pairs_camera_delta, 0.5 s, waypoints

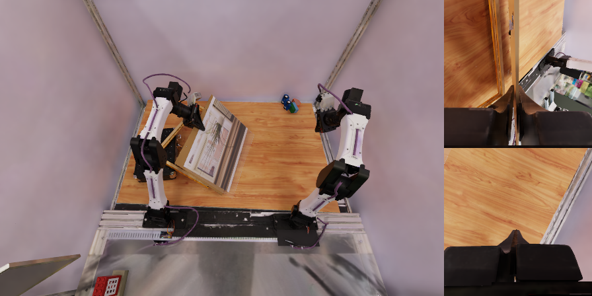R 436 -87 881, -17 -3 98, 95 -28 16, 0. L -92 -94 907, 76 32 56, 62 -13 -77, 6. Camera 959, -2 -51 -86

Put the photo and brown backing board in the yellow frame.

R: position x=+0 y=+0 z=+0 | L: position x=+15 y=+25 z=-30 rotation rx=-0.4 ry=-4.6 rz=+6.9 grip=-6
